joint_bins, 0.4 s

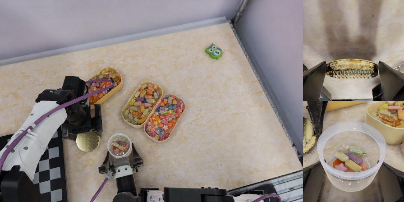R joints 74 135 58 72 75 4, 273 74 28, 100 0 -4, 0 -100 2, 82. L joints -18 123 95 -62 -1 -15, 356 184 29, 0 0 -100, -6 -100 0, 84. Camera 152 0 740, 36 -10 -93, -24 -97 1

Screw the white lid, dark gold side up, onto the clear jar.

128 128 128 128 128 128 202 129 128 129 127 129 129 255
